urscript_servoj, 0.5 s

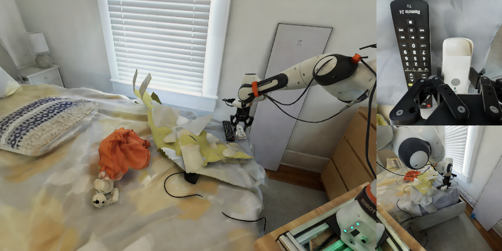R joints -27 74 30 -65 -32 122 -150, 708 -71 16, -11 7 -99, -42 -91 -2, 55. Camera -68 646 712, 75 -35 -56, -40 -91 4
servoj([-0.4640, 1.2830, 0.5278, -1.1323, -0.5665, 2.1377, -2.6136])
rq_move(97)

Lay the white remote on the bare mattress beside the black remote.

servoj([-0.4782, 1.2955, 0.5518, -1.1207, -0.6243, 2.1198, -2.5919])
rq_move(212)
